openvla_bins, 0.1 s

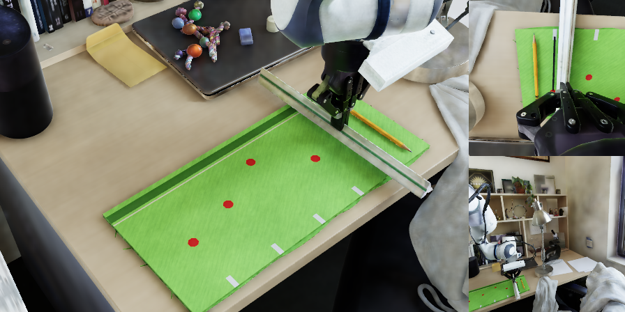R 155 -54 971, 1 70 71, -76 46 -45, 4. Camera 701, -1 -70 -71

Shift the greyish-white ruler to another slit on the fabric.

122 132 125 128 128 128 1
